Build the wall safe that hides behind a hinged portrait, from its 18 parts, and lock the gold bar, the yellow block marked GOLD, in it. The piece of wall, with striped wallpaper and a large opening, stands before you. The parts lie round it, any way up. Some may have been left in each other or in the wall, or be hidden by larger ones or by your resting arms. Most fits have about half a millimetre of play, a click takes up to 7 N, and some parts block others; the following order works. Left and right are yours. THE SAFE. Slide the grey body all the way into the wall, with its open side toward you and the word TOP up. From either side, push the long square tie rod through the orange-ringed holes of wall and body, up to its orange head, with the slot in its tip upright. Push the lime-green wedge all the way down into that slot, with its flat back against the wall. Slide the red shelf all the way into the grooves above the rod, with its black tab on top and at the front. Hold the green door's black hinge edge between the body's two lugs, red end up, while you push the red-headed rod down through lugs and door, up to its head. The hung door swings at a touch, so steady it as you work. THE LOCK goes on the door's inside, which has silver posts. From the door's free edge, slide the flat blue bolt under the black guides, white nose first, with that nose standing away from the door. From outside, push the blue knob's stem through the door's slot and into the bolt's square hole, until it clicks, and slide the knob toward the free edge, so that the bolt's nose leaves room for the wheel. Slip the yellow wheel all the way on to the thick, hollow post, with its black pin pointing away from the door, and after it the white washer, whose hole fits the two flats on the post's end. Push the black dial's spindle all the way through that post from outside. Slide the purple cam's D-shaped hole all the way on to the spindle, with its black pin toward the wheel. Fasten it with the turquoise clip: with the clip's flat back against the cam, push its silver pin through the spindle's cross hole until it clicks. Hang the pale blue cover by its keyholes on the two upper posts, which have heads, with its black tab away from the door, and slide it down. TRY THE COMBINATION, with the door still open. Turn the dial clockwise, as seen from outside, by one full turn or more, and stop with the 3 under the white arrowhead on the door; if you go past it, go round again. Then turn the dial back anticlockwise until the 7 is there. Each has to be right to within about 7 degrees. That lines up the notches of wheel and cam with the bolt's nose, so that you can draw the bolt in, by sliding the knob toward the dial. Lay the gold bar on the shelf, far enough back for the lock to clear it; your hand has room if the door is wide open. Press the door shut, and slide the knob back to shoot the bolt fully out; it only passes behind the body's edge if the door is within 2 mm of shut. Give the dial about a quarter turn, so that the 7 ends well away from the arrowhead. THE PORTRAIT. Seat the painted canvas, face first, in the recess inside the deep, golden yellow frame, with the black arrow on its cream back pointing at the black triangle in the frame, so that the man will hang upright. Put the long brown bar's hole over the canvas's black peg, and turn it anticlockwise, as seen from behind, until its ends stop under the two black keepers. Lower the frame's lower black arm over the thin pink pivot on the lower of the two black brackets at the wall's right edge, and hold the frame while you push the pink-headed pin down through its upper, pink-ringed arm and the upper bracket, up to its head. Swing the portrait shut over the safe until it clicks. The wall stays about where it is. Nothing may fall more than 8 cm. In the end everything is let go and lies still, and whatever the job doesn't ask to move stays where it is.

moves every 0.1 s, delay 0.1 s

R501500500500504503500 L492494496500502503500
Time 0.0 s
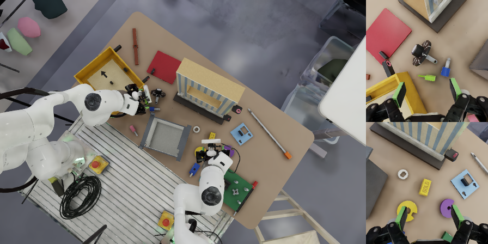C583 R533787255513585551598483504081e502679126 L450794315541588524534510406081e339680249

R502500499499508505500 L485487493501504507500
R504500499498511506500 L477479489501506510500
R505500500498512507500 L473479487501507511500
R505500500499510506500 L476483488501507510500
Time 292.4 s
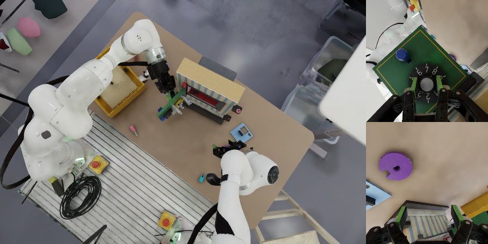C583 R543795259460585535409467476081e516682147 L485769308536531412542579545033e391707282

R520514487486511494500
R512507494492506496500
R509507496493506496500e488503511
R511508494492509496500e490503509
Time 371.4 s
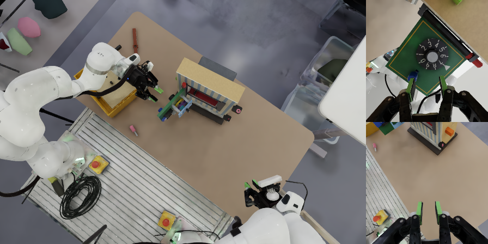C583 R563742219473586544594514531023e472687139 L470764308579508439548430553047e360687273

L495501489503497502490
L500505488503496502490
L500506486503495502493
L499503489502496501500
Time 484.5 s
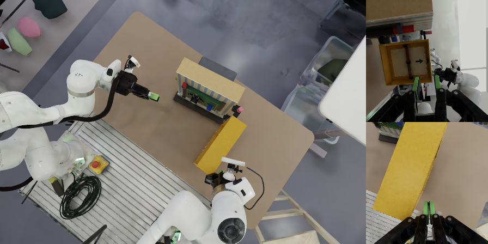C583 R535740228508594533597500478000e446705125 L473734301593501465501400499027e331681253

R499498501
R499498501
R499498501
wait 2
R497500502
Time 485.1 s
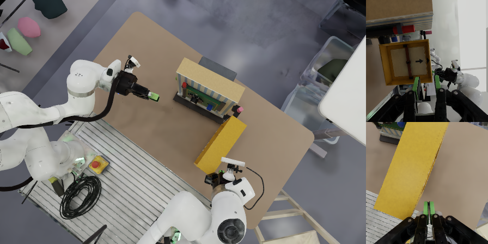C583 R535739229508594534598500478000e446705124 L473734301593501465501400499027e331681253

R495500504
R491500507
R490500507
R487500507499498500500
R484500507500496500500
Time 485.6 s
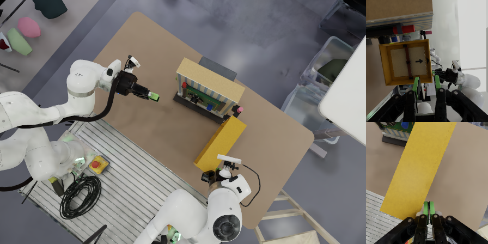C583 R531739231507594534598500479000e446705124 L473734301593501465501400499027e331681253

R480500509500494500500
R478500510500494500500
R473500515500494500500
R470500518500493500500
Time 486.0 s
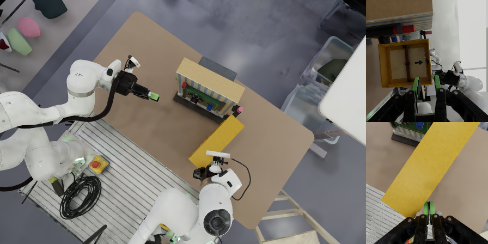C583 R523739235505594534599500487000e446705122 L473734301593501465501400499027e331681253

R482501512499495500500
R484500514500496500500
R480500519500495500500
R478500519500496500500
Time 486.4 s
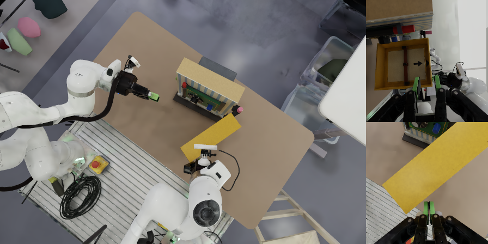C583 R514739241502594534600500496000e446704121 L473734301593501465501400499027e331681253

R481501520501497500500
R481500524503495501500
R482501522502496500500
R484500523503497500500
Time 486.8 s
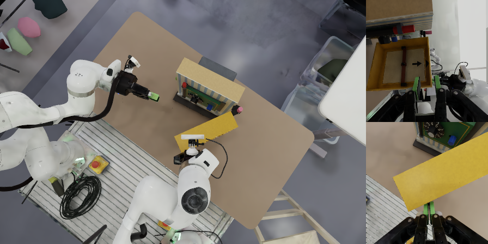C583 R505739250499593537600500502000e447703123 L473734301593501465501400499027e331681253

R484500527504497500500
R487501525503498500500
R489501526503499500500
R488500530505498500500
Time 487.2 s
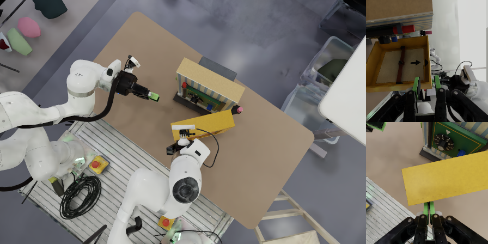C583 R498739260498591541600499506000e449702126 L473734301593501465501400499027e331681253

R488501527504498500500
R492501526504499501500
R492499531505499501500
R493500528505499500500
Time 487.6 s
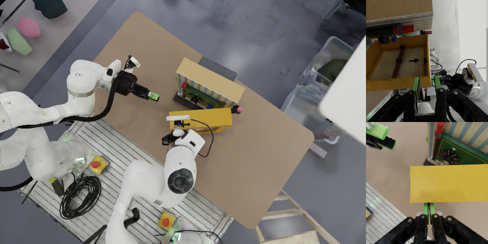C583 R494739271496588547600500508000e450701130 L473734301593501465501400499027e331681253

R495501529504499500500
R495501532505500501500
R496501530504500501500
R499501527503500500500
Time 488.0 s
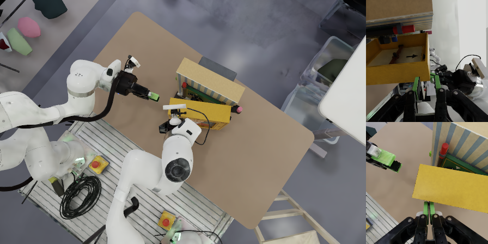C583 R491739283496585553600500509000e452699137 L473734301593501465501400499027e331681253

R498500527503500500500
R499501520
R502501517
R500499516501501500500
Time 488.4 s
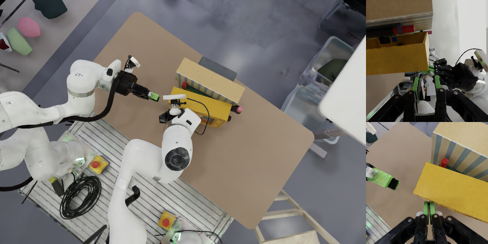C583 R491739292496583556600500508000e454699143 L473734301593501465501400499027e331681253

R500500514
R502502512
R501501511
R501500511
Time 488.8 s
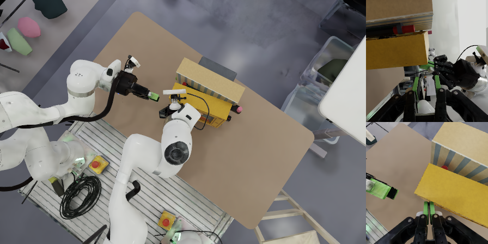C583 R491739297496582557600499507000e455699147 L473734301593501465501400499027e331681253

R502501509
R501501508
R501501508
R502500507501501500500
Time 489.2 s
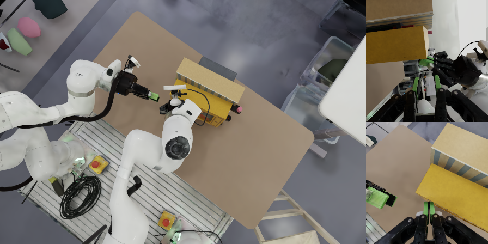C583 R491739300496582557600499508000e456699150 L473734301593501465501400499027e331681253

R501500506
R502501505
R502501504
R502501504
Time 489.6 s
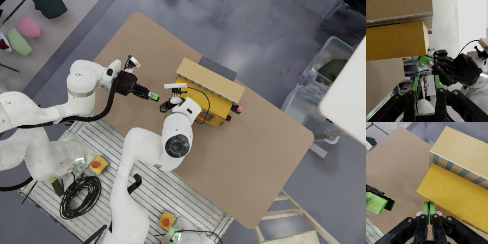C583 R492739302497582557600499507000e456699152 L473734301593501465501400499027e331681253

R502500504
R501501503e505497503
R501501502
hold
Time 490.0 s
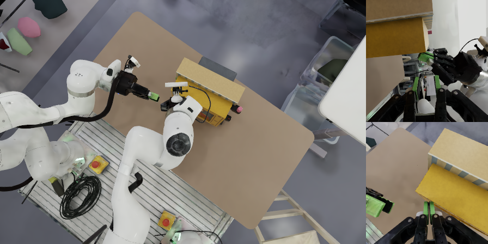C583 R492739303497582558600500507000e457699153 L473734301593501465501400499027e331681253

hold
R495495491
R491490483
R489488478
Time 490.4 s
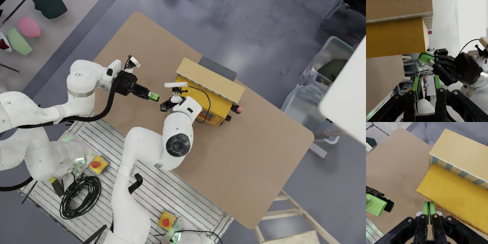C583 R491737302496582558600500507000e457699151 L473734301593501465501400499027e331681253

R495495487
R498498491
R498497491
R496495489
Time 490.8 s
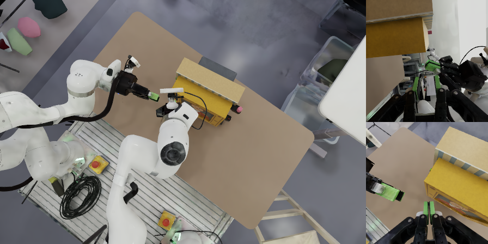C583 R488734296496582558600500507000e455698146 L473734301593501465501400499027e331681253

R496496490
R498498493
R498498493
R498498493
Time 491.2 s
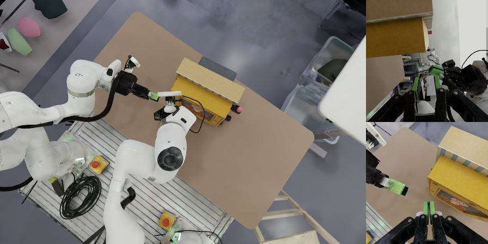C583 R487732293496582558600500507000e454698142 L473734301593501465501400499027e331681253

R498497492
R498498494
R499500497
R501502499
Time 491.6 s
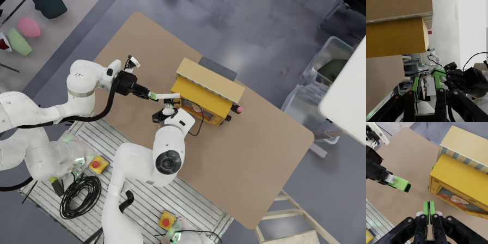C583 R486731291496582558600500507000e453699141 L473734301593501465501400499027e331681253

hold
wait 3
R494496491499500500540 L500500500500500500540
R489493485500500500540 L500500500500500500540
R487491483500500500540 L500500500500500500540
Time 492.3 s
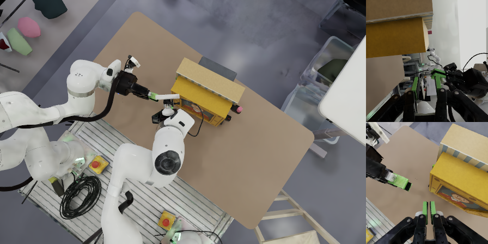C583 R485731289497582557600499507007e453699140 L473734301593501465501400499033e331681253

R494497489500500500540 L500500500500500500540
R498498493500500500540 L500500500500500500536
R497496493500500501540 L500500500500500500527
R493496491500500501540 L500500500500500500519
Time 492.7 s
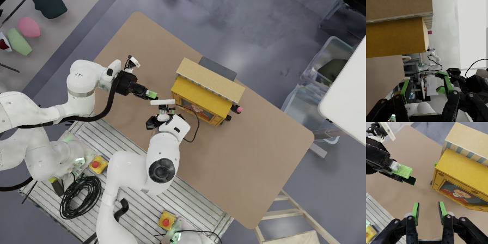C583 R482729285497582557600499507041e451700135 L473734301593501465501400499066e331681253

R494497492500500500535 L500500500500500500511
R496498494500500500527
R496497494500500500518
R496497493500500500510
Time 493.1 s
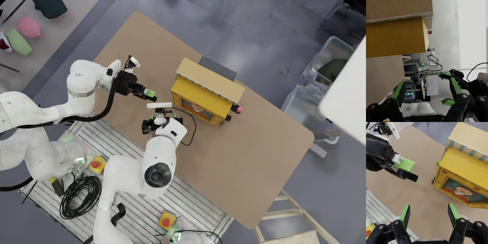C583 R479727283497582557600499507075e450701133 L473734301593501465501400499081e331681253

R497498494
R498500496
hold
hold
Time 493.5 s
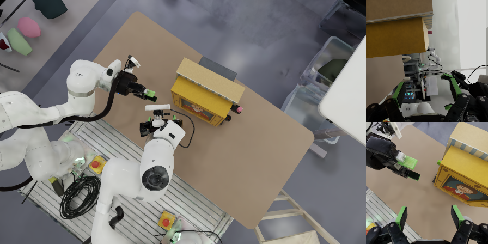C583 R478727281497582557600499507081e449701131 L473734301593501465501400499081e331681253

hold
hold
hold
hold
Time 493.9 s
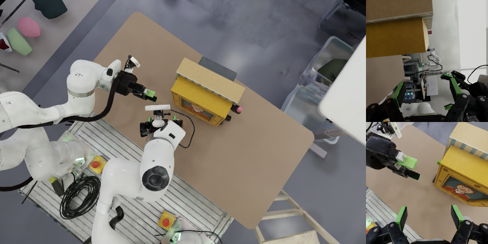C583 R478727281497582557600499507081e449701131 L473734301593501465501400499081e331681253

hold
hold
hold
hold
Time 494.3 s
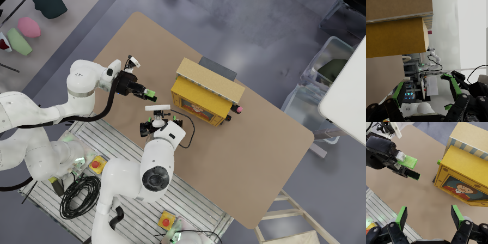C583 R478727281497582557600499507081e449701131 L473734301593501465501400499081e331681253

hold
hold
hold
hold
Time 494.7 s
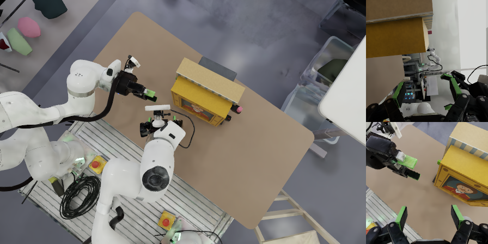C583 R478727281497582557600499507081e449701131 L473734301593501465501400499081e331681253

done
